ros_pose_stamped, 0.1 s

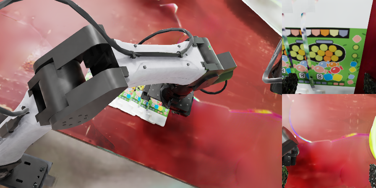R 274 -266 311, 47 0 -88, 2 -100 1, 94. L 267 -82 25, -1 10 -99, -3 -99 -10, 77. Camera -1 -2 705, 37 -3 -93, 30 -94 15
right_pose: {position: {x: 0.2736, y: -0.2664, z: 0.3111}, orientation: {x: 0.971, y: 0.010, z: 0.240, w: 0.002}}
right_gripper: {position: 0.0940}
left_pose: {position: {x: 0.2667, y: -0.0816, z: 0.0251}, orientation: {x: -0.999, y: 0.013, z: 0.005, w: 0.050}}
left_gripper: {position: 0.0770}

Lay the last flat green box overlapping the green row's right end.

right_pose: {position: {x: 0.2735, y: -0.2664, z: 0.3112}, orientation: {x: 0.971, y: 0.010, z: 0.240, w: 0.002}}
left_pose: {position: {x: 0.2680, y: -0.0665, z: 0.0589}, orientation: {x: -0.999, y: 0.016, z: 0.005, w: 0.046}}
left_gripper: {position: 0.0780}
